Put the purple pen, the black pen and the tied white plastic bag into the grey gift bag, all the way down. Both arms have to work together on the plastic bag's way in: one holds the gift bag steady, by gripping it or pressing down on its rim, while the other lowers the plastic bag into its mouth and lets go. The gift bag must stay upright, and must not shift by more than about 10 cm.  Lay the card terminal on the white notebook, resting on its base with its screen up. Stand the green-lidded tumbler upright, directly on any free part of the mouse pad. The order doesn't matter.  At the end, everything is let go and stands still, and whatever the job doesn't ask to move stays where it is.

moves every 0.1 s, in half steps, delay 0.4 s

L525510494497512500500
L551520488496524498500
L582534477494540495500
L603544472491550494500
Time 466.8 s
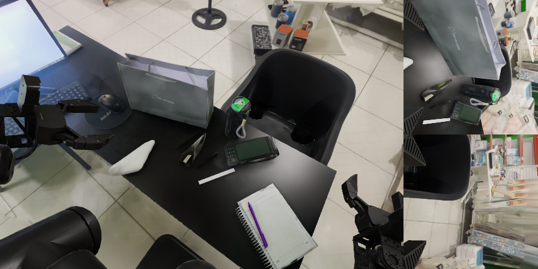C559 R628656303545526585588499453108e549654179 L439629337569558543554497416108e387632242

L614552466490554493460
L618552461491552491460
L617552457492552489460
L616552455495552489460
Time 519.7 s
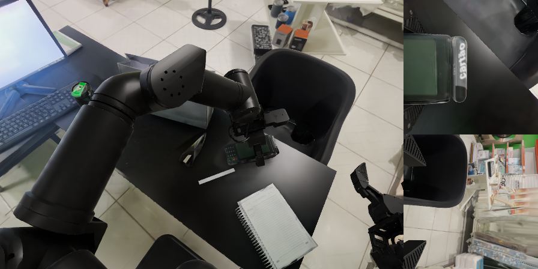C559 R628645308539529588591500459108e600619166 L554692340525597498513495401087e477576318

L498504497
L498504497
L496504498
L496504498
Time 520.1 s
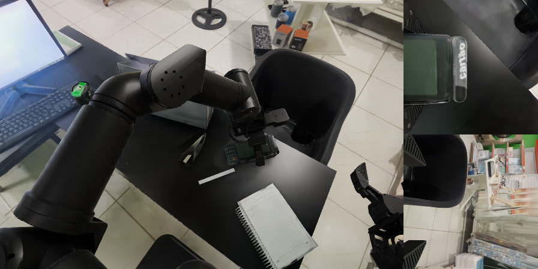C559 R628645308539529588591500459108e600619166 L554692340525597498514495401087e477575318

L498504497
L498504497
L496504498
L496478498
L498450497
L505426494502504499490
L513416491502508496490
L513442451500526497490e484468502
L517468418500542497490e490482500
L520484389496550498490
L522488390499554498490
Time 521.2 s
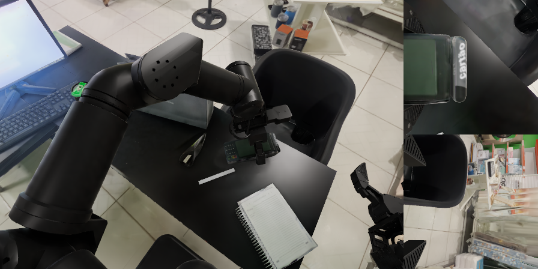C559 R628645308539529588591500459108e600619166 L553682337524597497511494401087e476570318

L519490394500554497490
L518492393499552498490e519500491
L517492394499552498490e520506490
L520492389499552498490
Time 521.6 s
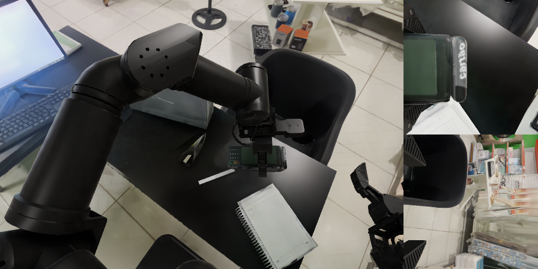C559 R628645308539529588591500459108e600619166 L555679322522597490482494402087e475566317

L518494388499552498490
L516492392499552498490e534512482
L516492399500550500490e533520484
L518494395497548500490
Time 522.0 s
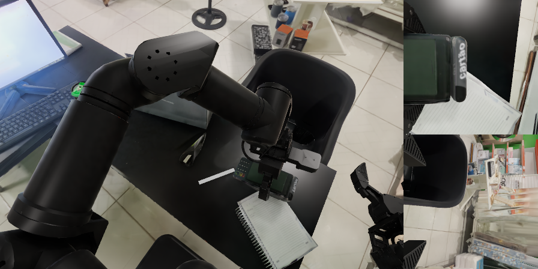C559 R628645308539529588591500459108e600619166 L557679301517597483446495416087e480566315

L515502415497538500490
L509508441499528498490
L507518475502514499490e505540504
L505522494e495550514
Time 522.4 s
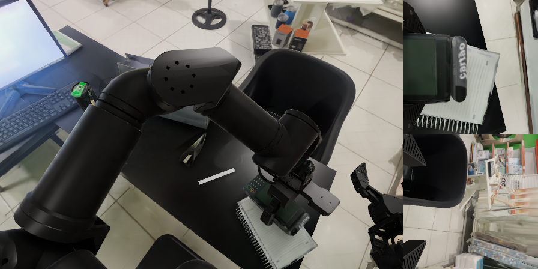C559 R628645308539529588591500459108e600619166 L560679280509597478419494441087e487568311

L504518495
L505512496
L507508502
L507508502e491530509
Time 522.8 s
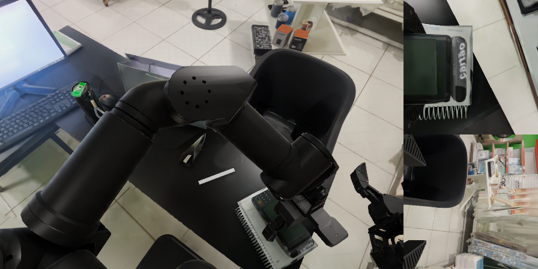C559 R628645308539529588591500459108e600619166 L561683270505597478410495456087e492573308

L506504501e490528510
L503500498
hold
hold
